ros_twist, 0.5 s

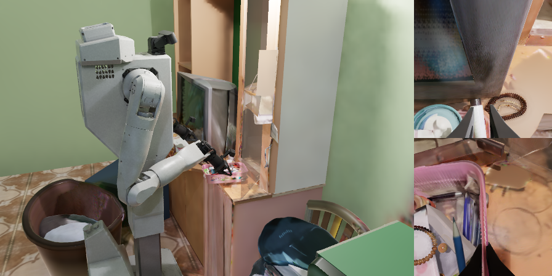R 437 -80 63, 68 -10 -73, -27 -96 -11, 4. L 369 256 151, 81 2 -58, 1 -100 -1, 15. Camera -298 -1634 888, 34 87 -34, 93 -36 0

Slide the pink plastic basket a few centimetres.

right_twist: {linear: {x: -0.001, y: -0.001, z: 0.000}, angular: {x: 0.01, y: -0.01, z: -0.02}}
right_gripper: {position: 0.000}
left_twist: {linear: {x: 0.000, y: 0.000, z: 0.000}, angular: {x: 0.00, y: 0.00, z: 0.00}}
left_gripper: {position: 0.016}
